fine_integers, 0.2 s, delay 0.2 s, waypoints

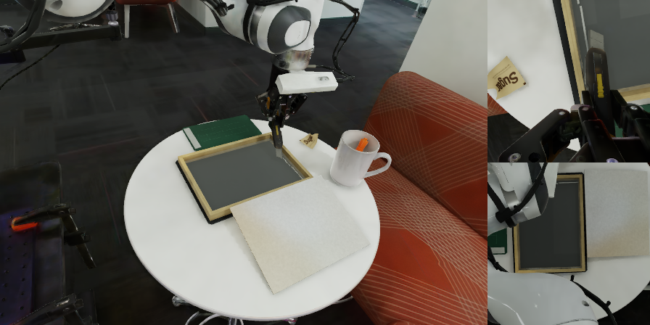R 732 166 87, -1 0 -100, -99 14 1, 25. Camera 326 -390 551, 37 64 -67, 90 -43 9
73213,16593,8697,20592,-23662,-86,2508

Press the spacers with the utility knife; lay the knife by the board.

73212,16815,8999,20702,-23608,-16,50
